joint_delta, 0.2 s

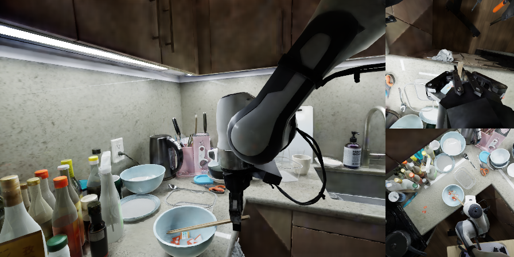R joints 24 8 -11 -139 1 146 -23, 479 110 96, -1 -3 -100, -59 80 -2, 11. Camera 174 473 432, 79 -59 -15, -60 -80 -5

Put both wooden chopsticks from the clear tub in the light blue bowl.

R498492505486522512489525
